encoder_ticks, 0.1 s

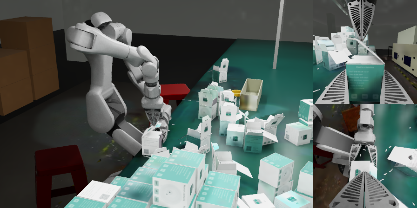R joints 39 -67 -140 -135 39 -35 45, 347 -140 164, -6 30 -95, 98 21 0, 0. L joints 83 32 44 -74 -25 -32 -49, 334 -115 60, 13 -99 -7, -99 -13 0, 98. Camera 909 -1670 861, -32 88 -34, 94 34 0
2492,1289,460,511,2489,1645,2563,0,2988,2413,2554,1202,1762,1687,1488,98

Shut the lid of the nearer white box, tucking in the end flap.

2451,1350,504,591,2520,1678,2568,0,2988,2413,2554,1202,1762,1687,1488,95
